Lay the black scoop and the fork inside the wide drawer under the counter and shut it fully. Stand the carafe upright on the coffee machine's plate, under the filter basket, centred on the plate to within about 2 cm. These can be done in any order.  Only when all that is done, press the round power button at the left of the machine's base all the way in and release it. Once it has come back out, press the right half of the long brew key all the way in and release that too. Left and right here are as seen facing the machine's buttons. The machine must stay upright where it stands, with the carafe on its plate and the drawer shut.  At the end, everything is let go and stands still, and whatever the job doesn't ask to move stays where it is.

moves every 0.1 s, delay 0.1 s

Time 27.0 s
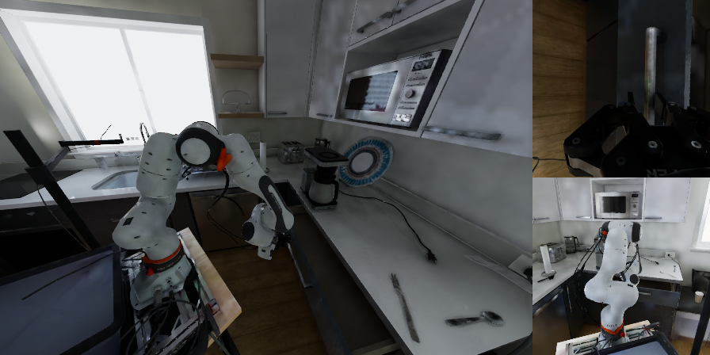C527 R525676391552573544576436516034e446527362

R482472491
R488479498
R492485501
R494489502
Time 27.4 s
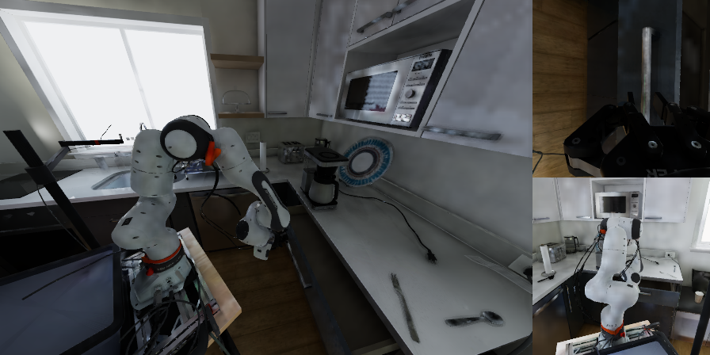C527 R521671388553573544575436515034e440522360

R495490502
R496490501
R498491501
R499494501
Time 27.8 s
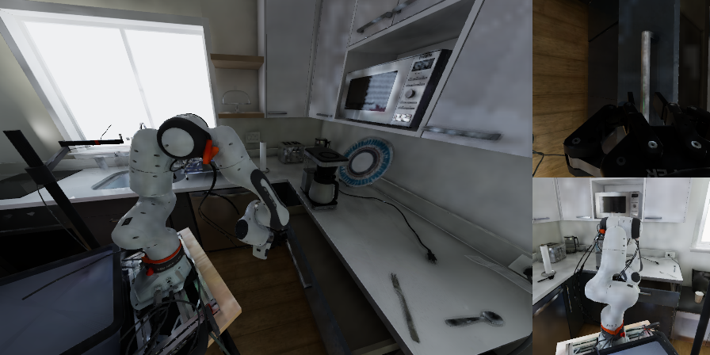C527 R520669388552573545576436515034e439521360

R499497501
hold
R500502501
R501502501
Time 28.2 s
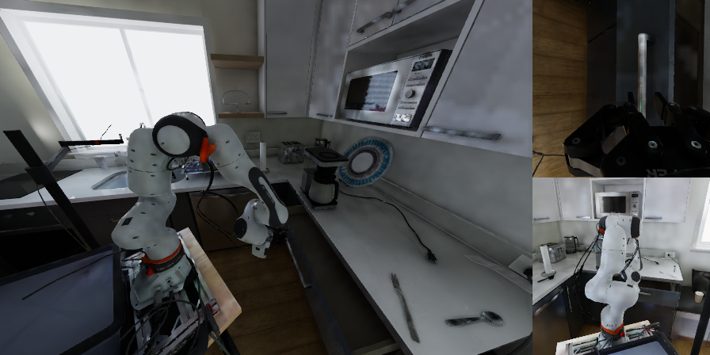C527 R519668388552572545576436515034e437520359

R501502501
R501502501
R501502501
R502502501
R502502501
R502502501
R492497526501494505500
R482491551503489509500
R474486572503486513500
R471480579502486515500
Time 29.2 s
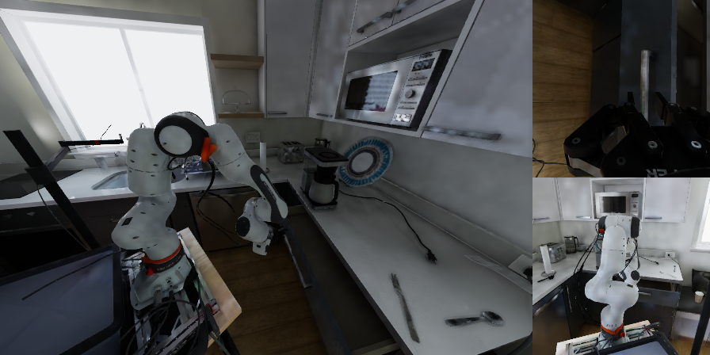C527 R516667397545573551578440518034e436520361

R471477579501486514500
R472475577500487513500
R473476574500488511500
R473477573500489510500
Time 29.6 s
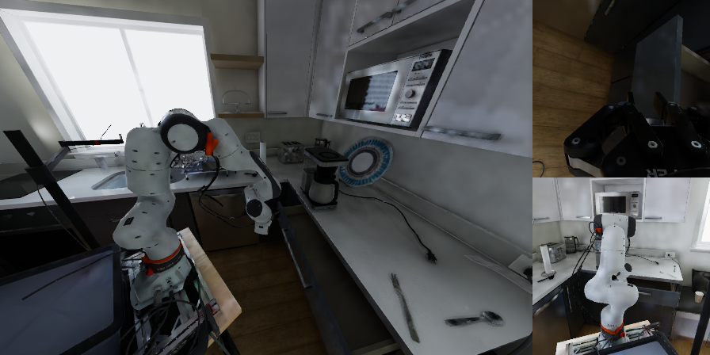C527 R505662423522576561582452531034e433519365

R474478573500489508500
R475479574500490506500
R476479576500490505500
R476480577500490504500
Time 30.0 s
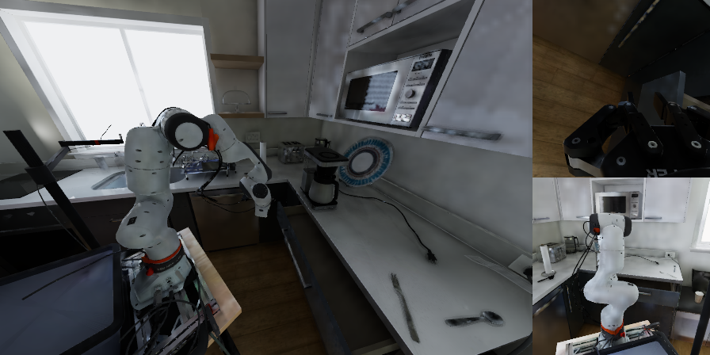C527 R495656447506577563581459542034e430518370

R477481578500491502500
R478483580500492501500
R479486581499492499500
R481488582498493498500
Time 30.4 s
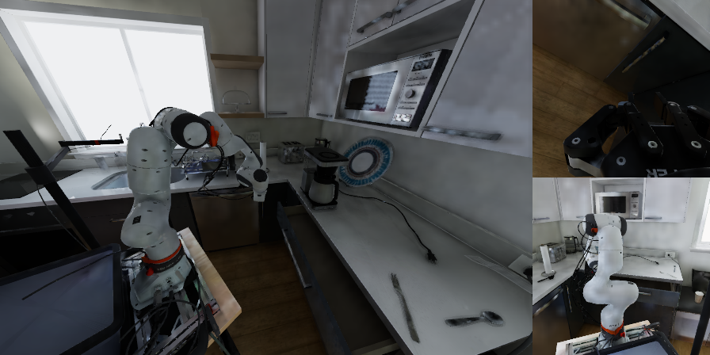C527 R485648471495577563576462552034e427519376

R482488583497493496500
R483488584497494495500
R484488584497495493500
R485489584496495492500
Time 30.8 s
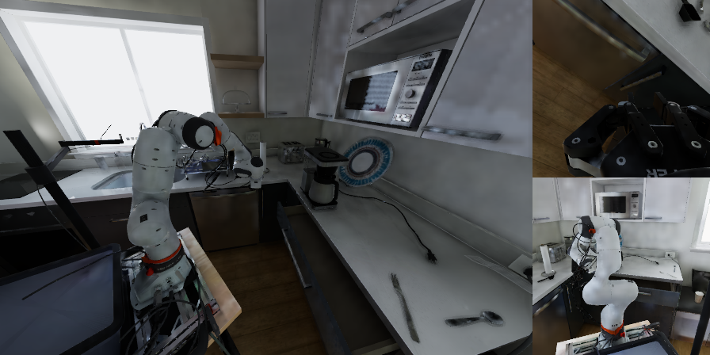C527 R475643495491580560569462562034e426522384

R485489585495495490500
R486489586494495489500
R485488588493496488500
R484488588492495487500
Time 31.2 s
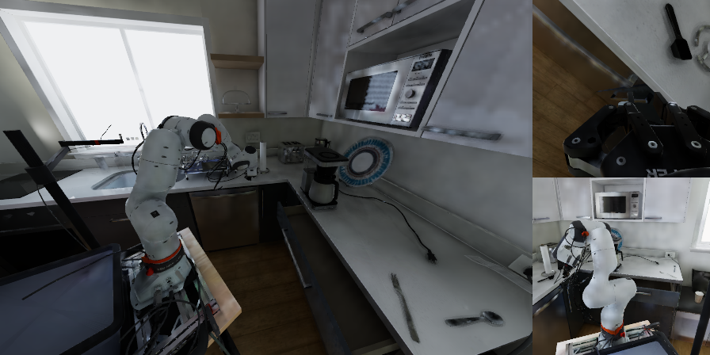C527 R466637518494584554560460569034e422527396

R484490587491495487500
R486492587490495486500
R491502581491496487500
R496511576492496488500
